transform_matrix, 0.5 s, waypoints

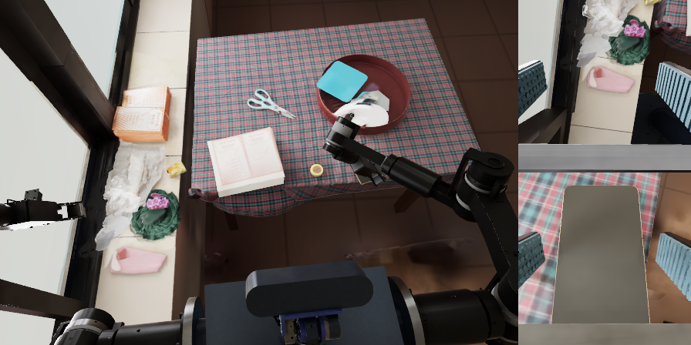R 531 -398 18, 15 -62 -77, -97 -24 0, 84. L 305 498 410, 32 -1 -95, 8 -100 3, 84. Camera -24 59 1212, 44 -2 -90, -10 -99 -2
right matrix: 0.184 -0.971 0.152 0.531 -0.746 -0.239 -0.622 -0.398 0.640 0.000 -0.768 0.018; gripper: 0.084
left matrix: 0.944 0.077 0.320 0.305 0.084 -0.996 -0.008 0.498 0.318 0.034 -0.947 0.410; gripper: 0.084

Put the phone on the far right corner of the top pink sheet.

right matrix: 0.185 -0.971 0.153 0.531 -0.746 -0.240 -0.621 -0.398 0.640 0.001 -0.769 0.012; gripper: 0.078
left matrix: 0.945 0.077 0.319 0.305 0.083 -0.996 -0.008 0.498 0.317 0.034 -0.948 0.410
